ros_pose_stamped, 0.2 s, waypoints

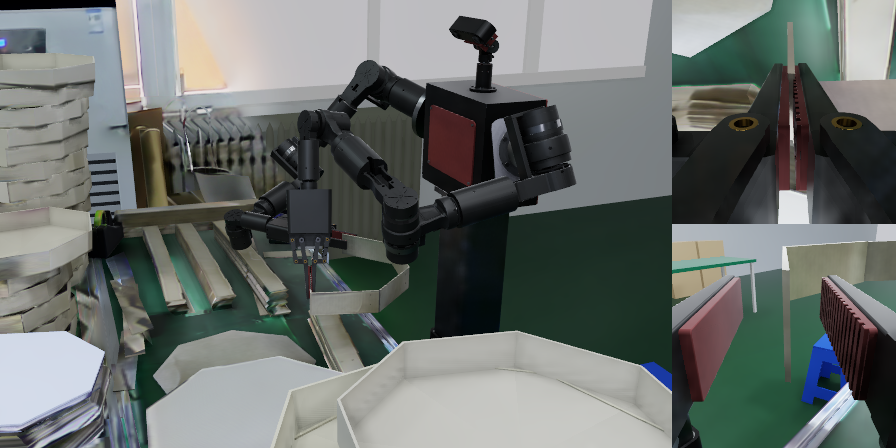R 296 -2 217, -64 77 0, 77 64 -1, 41. L 485 274 228, 10 32 -94, -96 28 -1, 2. Camera 938 1678 920, -32 -88 -34, -94 34 0
right_pose: {position: {x: 0.2965, y: -0.0024, z: 0.2170}, orientation: {x: -0.305, y: -0.637, z: -0.298, w: 0.642}}
right_gripper: {position: 0.0411}
left_pose: {position: {x: 0.4851, y: 0.2736, z: 0.2281}, orientation: {x: -0.593, y: 0.787, z: 0.100, w: 0.140}}
left_gripper: {position: 0.0019}

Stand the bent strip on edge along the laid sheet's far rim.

right_gripper: {position: 0.0424}
left_pose: {position: {x: 0.4847, y: 0.2740, z: 0.2391}, orientation: {x: -0.593, y: 0.787, z: 0.099, w: 0.137}}
left_gripper: {position: 0.0000}
